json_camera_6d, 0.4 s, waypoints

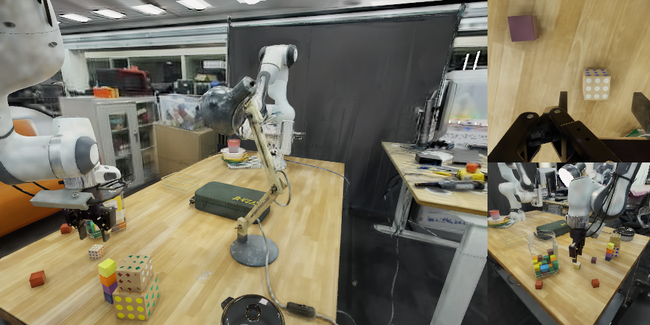R -433 217 697, -2 95 30, -99 -5 10, 66. Camera 490, 2 -95 -30
{"arm": {"position": [-0.433, 0.217, 0.697], "rotation": [-0.111, 0.294, -0.949, -0.994, -0.051, 0.101], "gripper": 0.066}}

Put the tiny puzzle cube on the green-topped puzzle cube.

{"arm": {"position": [-0.435, 0.259, 0.709], "rotation": [-0.094, 0.293, -0.952, -0.995, -0.044, 0.085], "gripper": 0.065}}
